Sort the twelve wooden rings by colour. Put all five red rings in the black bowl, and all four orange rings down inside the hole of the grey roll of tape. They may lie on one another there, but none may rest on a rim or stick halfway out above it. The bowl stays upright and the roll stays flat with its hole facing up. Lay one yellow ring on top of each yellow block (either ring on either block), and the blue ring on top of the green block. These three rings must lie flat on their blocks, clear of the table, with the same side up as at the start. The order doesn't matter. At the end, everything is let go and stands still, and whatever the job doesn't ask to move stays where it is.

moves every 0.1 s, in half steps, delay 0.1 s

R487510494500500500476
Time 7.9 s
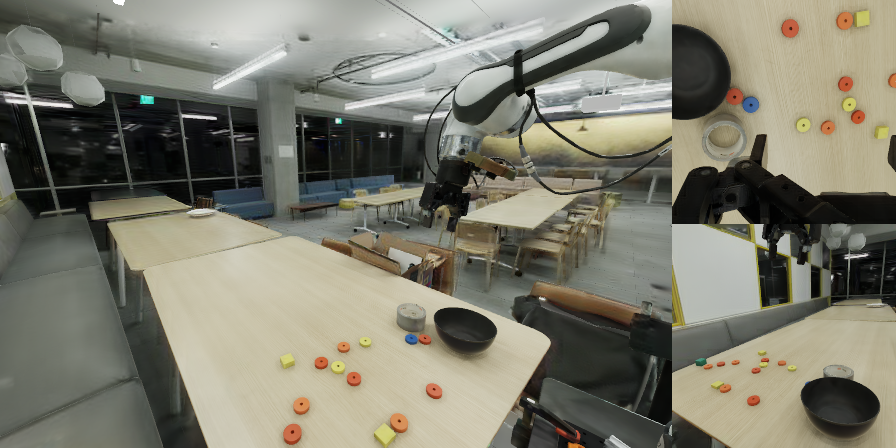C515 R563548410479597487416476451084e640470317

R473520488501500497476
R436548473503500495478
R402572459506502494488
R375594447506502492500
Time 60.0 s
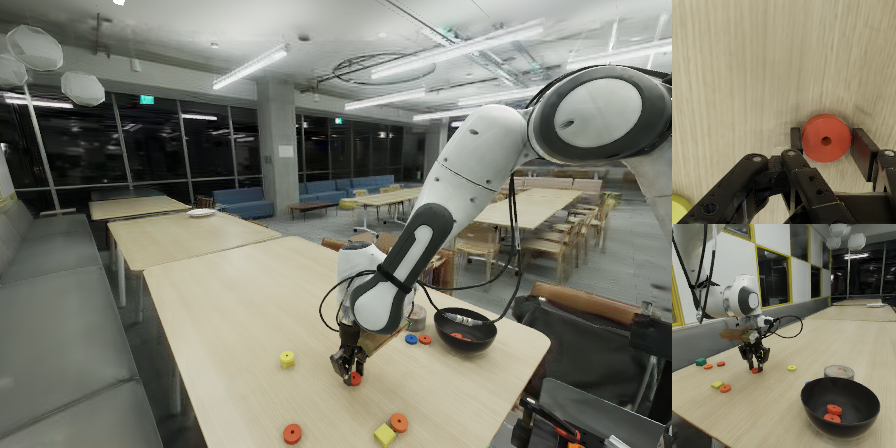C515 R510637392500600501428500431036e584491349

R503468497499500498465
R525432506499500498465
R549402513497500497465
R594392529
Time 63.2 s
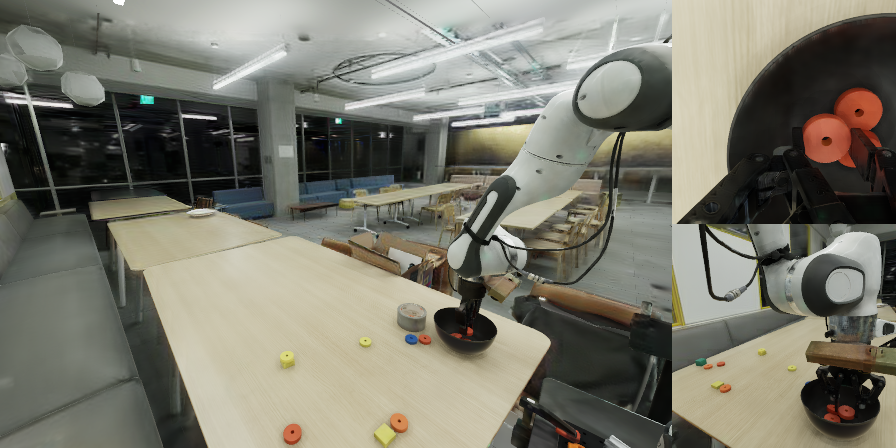C515 R598631431501600500427501432036e614480355

hold
hold
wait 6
R499496498500500500514
R499496498500500500512
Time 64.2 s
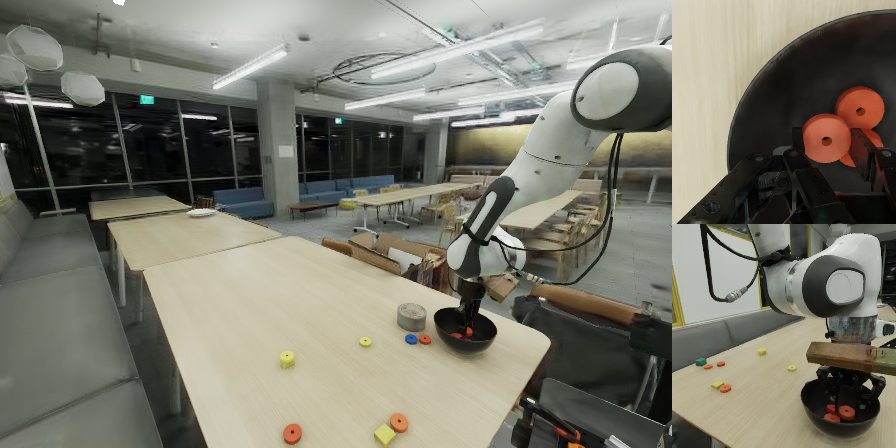C515 R598631431501600500427501431036e614480356

R499478498500500500525
R499462498500500500519
R492434490500494500510
R488414477498490501500
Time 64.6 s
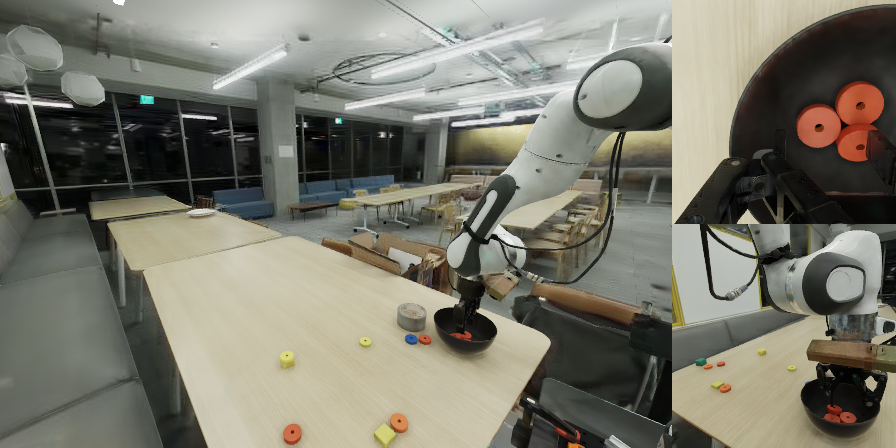C515 R597628432500600501428501431061e616478353

R456412437497468499500
R428416400497450497500
R402436364497430497500
R387454346497420497500
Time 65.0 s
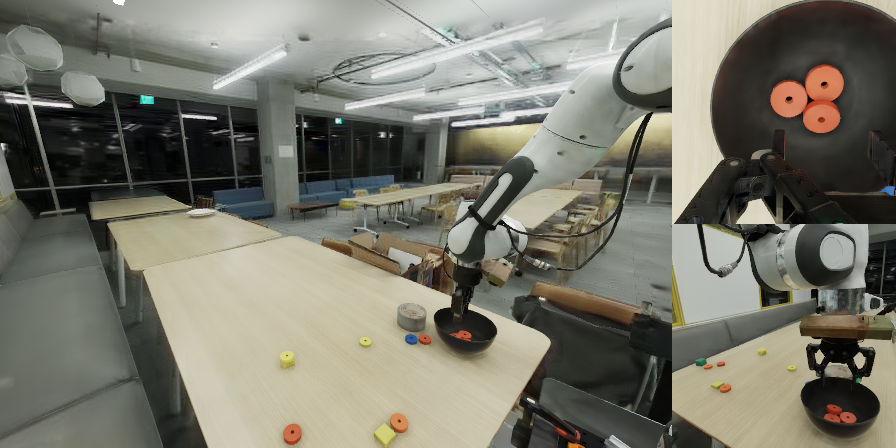C515 R587617424499600501443500418060e619474344

R385472340499416498500
R388484344499414496500
R392494349501412496500
R394502354501412496500
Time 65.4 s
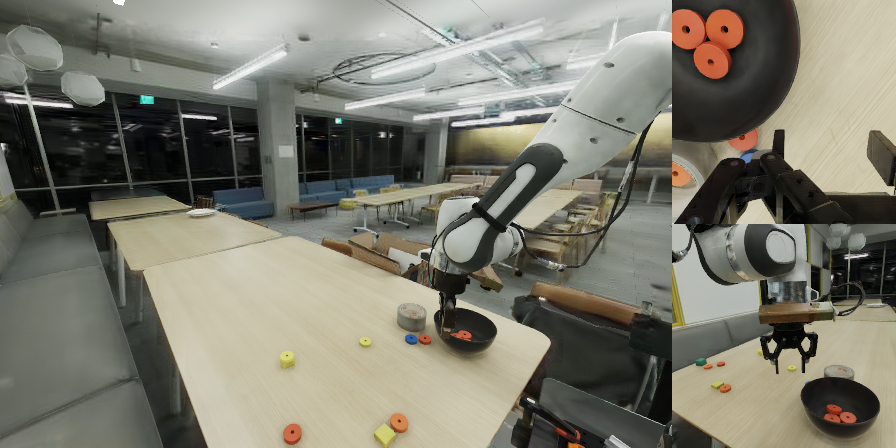C515 R566614401499600500483500401060e621471334

R393510359501412497500
R393518363501412497500
R392532368502414499500
R390546373502416499500
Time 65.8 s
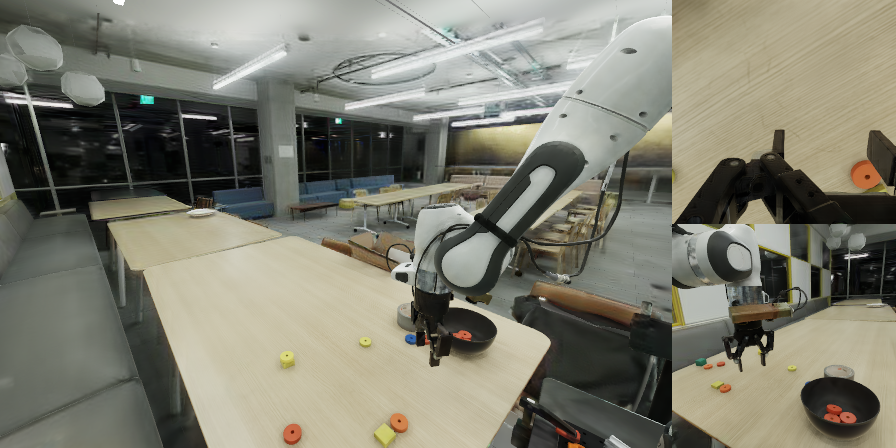C515 R548615380499600500528500404060e617471330

R402572392501428497500
R413590411501438497500
R439602451501458497500
R462610481501476497500
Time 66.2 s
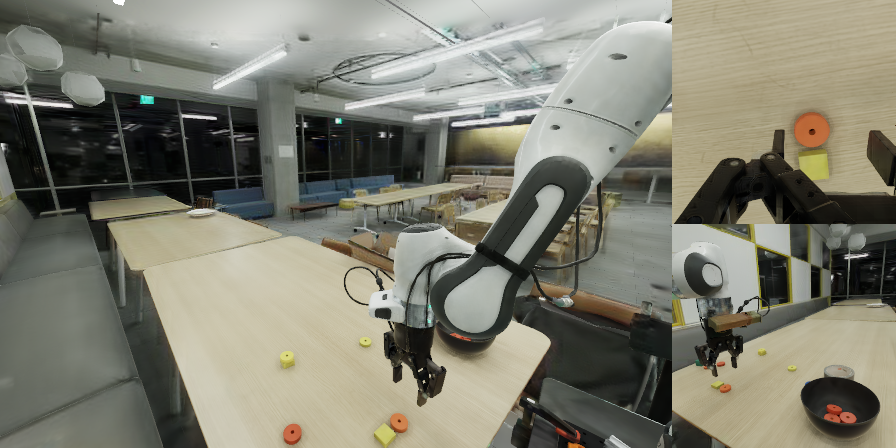C515 R535624363499600500557501418060e608474332

R481594500501488496500
R490576508501492496500
R491548510
R491526510
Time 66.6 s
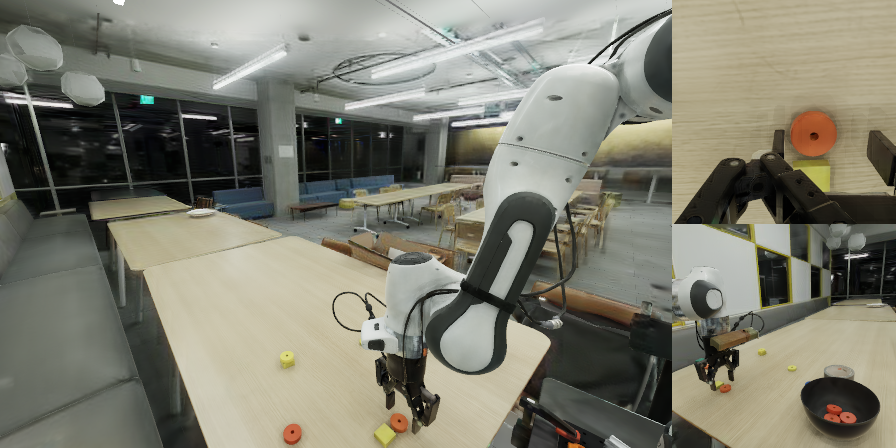C515 R534635362500600499561499421060e598478337

R492514509
R494508508
R497508505
R498506501
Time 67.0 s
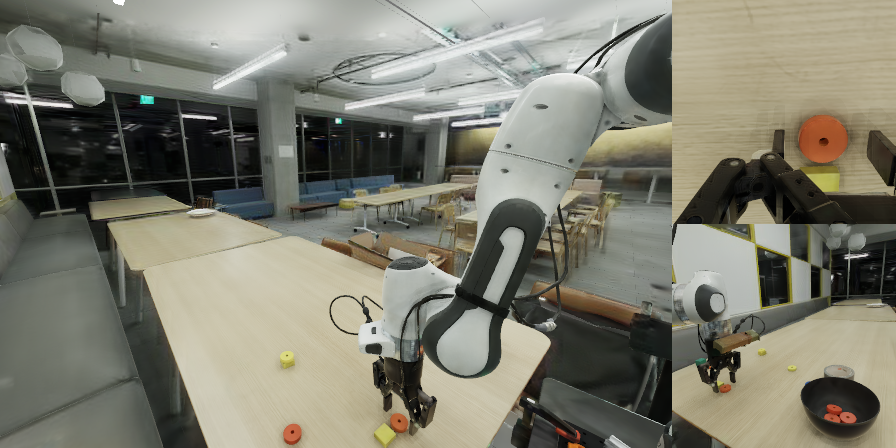C515 R533636363500600500562500422060e596479338

R499506498
R499504498
hold
hold
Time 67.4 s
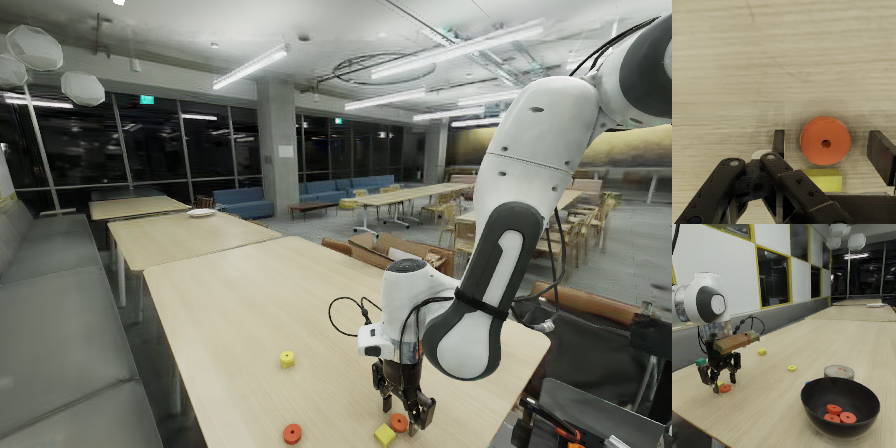C515 R533637363501600500562500422060e595480339

hold
hold
R500498500501500502460
R500498500501500502460
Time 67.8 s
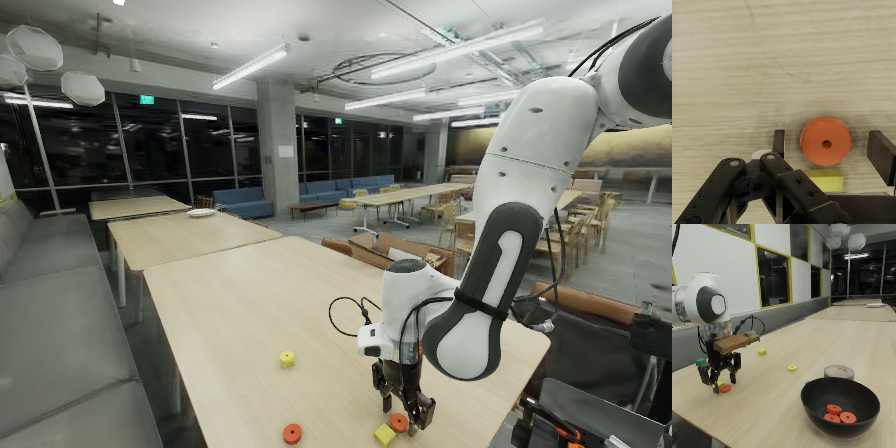C515 R532637363500600500562500422058e595480339

R502498499500500500460
R504498499500500500460
R504482499500500500463
R504464499500500500465
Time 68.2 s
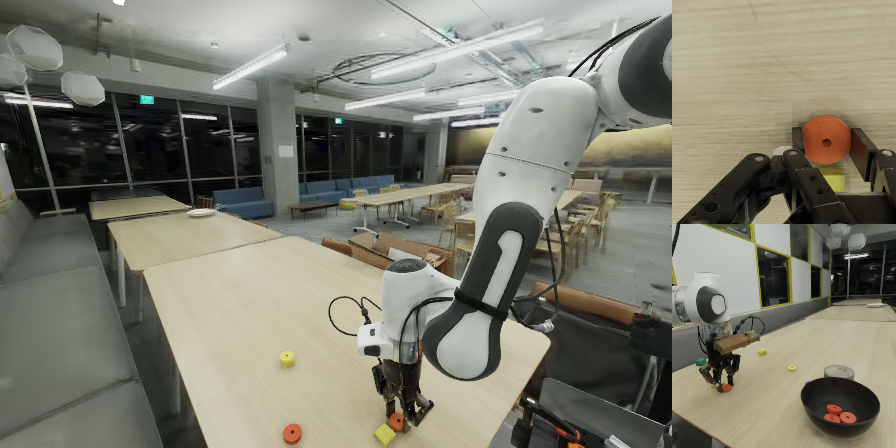C515 R532637363500600500562500422036e596479338

R512432523500510500465
R522404545497520499465
R541392590497540499490
R554392623497556499490
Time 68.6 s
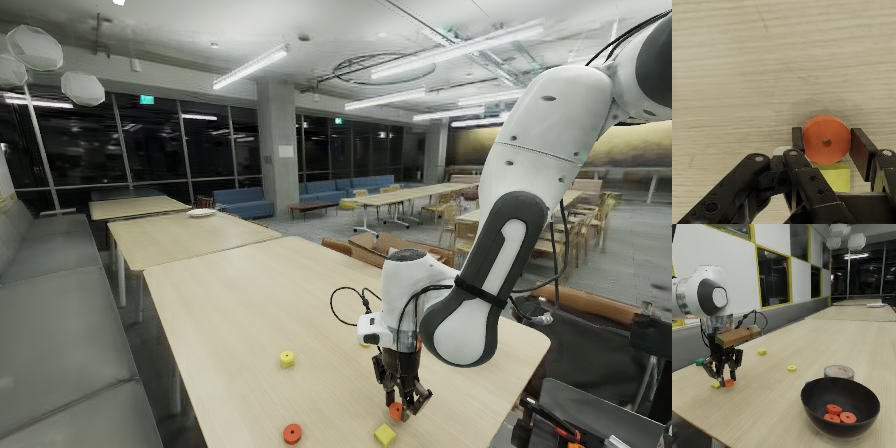C515 R533629369500600501556501417036e601477337

R564408645497566499490
R566426653496570499490
R562444652494572500490
R557456652494574500490
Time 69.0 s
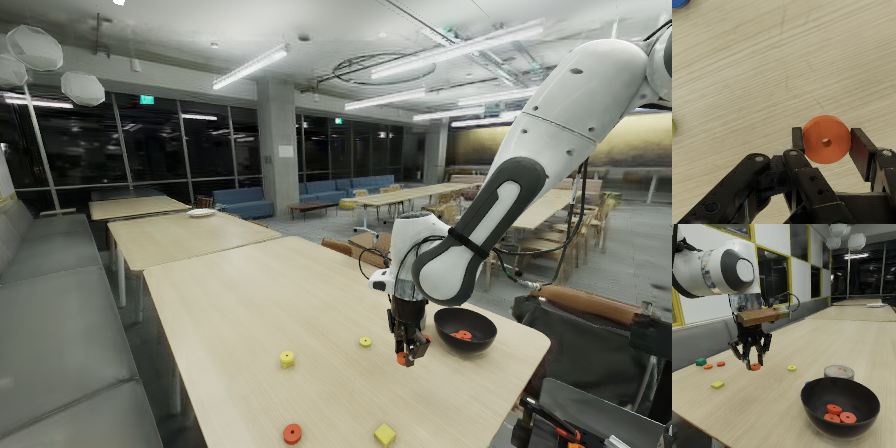C515 R543617395500600503524503403036e610474338

R551466652494574500490
R547476653494574500490
R544490656492576501490
R542502661492576501490
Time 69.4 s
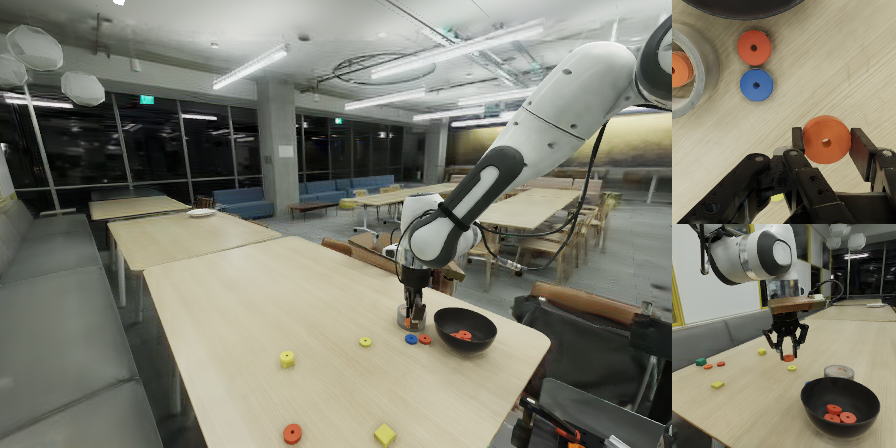C515 R553611419500600504486504401036e611476343

R538514658492574501490
R535524655492570503490
R524540629492558503490
R514552605492548503490
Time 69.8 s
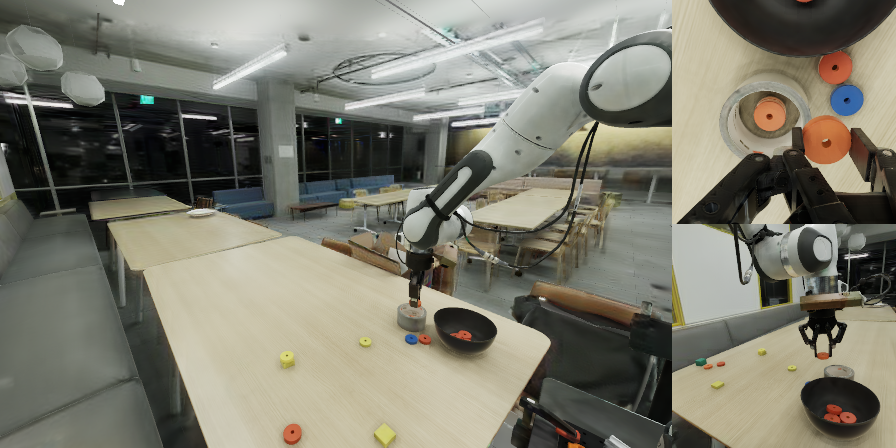C515 R562612443501600504451504413036e607481353

R500568563490530501490
R489580531490518501490
R482570510492508503490
R480556503493504504490
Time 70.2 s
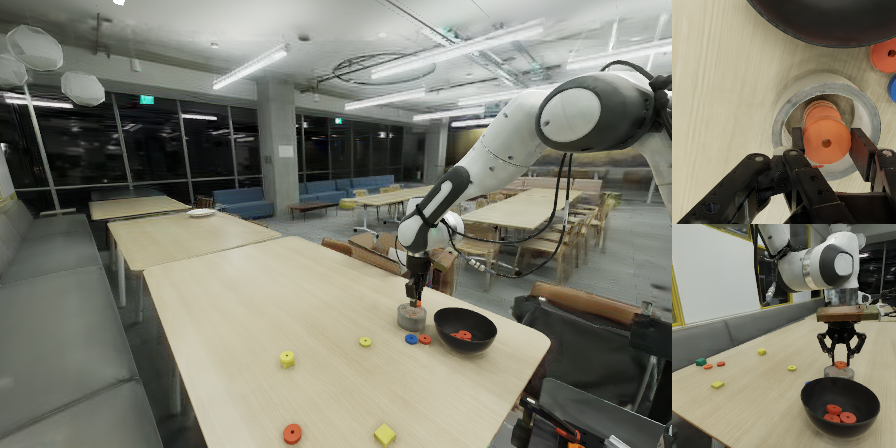C515 R565623451503600502441503419036e602487361

R480532503496504506490
R479514501496502508490
R481502500498502507490
R483500499498502507490
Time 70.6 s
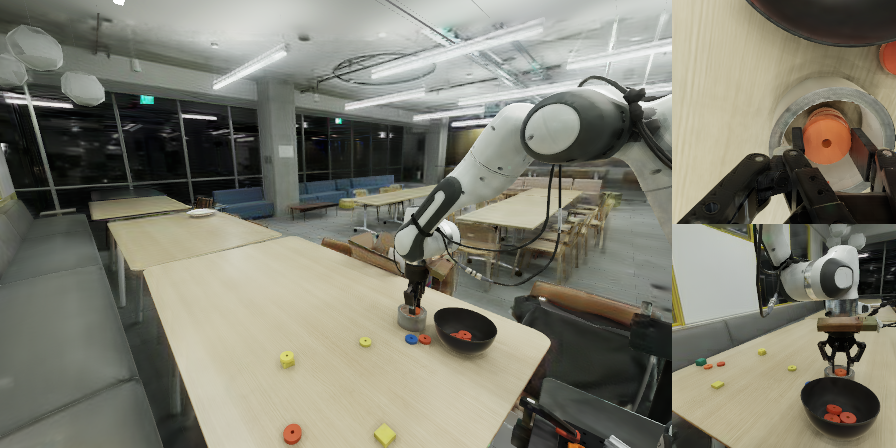C515 R564626451503600501441503419036e600490364

R482500498496502508490
R484502497496502506490
R487502498497500505490
R493502498
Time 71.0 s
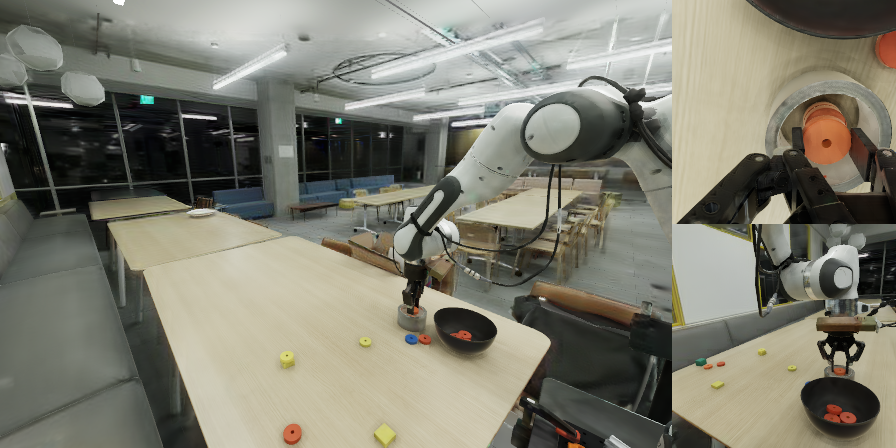C515 R563626451501600501440501420036e600490364

R497502499
hold
hold
hold
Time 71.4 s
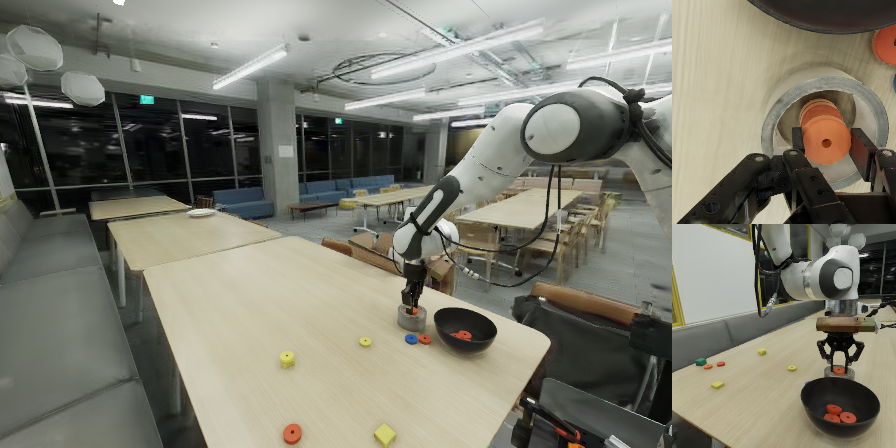C515 R562626451500600501440501420036e600490364

hold
hold
hold
R499498498498500501514
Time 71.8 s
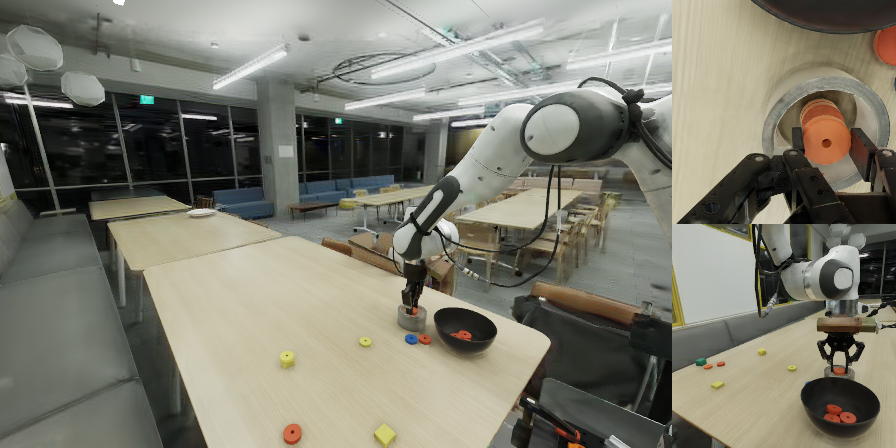C515 R562627451500600501440500420036e600490364

R499498498498500501507
R501482497498500501507
R501464497
R478450484
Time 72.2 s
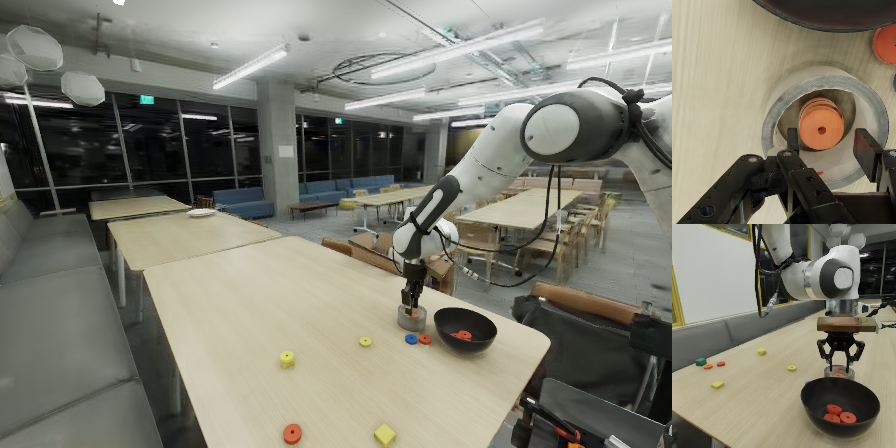C515 R562626451500600500440500420042e600490364

R455438467
R411450435499502498518
R374468409501502497518
R354496393501502496515
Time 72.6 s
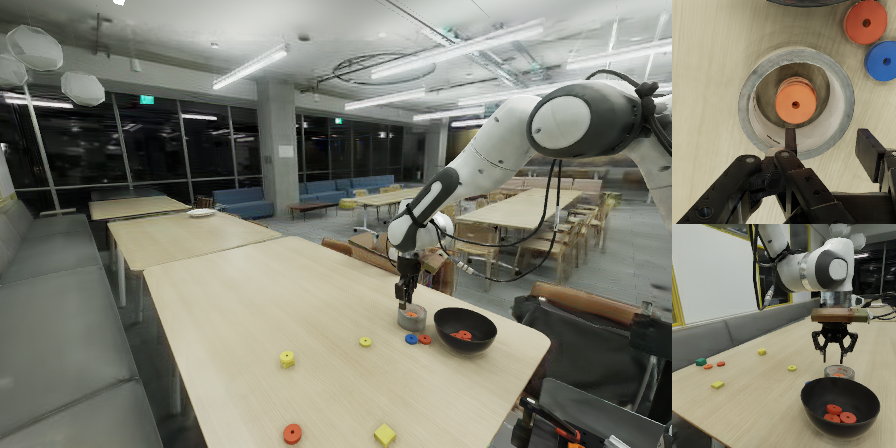C515 R551620446498600499441498419054e598489360

R351520390503502495506
R371544404503504495500
R388562424504504494500
R428578461506504494500
